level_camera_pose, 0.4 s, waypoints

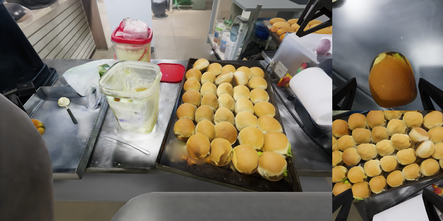R 356 153 458, -36 91 21, 50 0 86, 89. L -490 431 373, 19 97 17, 63 1 -77, 79. Base. Camera 500, 0 71 70, 100 0 0
R589538364464591521550500586089 L378608343519597517563501423079 B500500500

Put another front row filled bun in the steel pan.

R589538364464591522550499586089 L383596341521597516562500421090
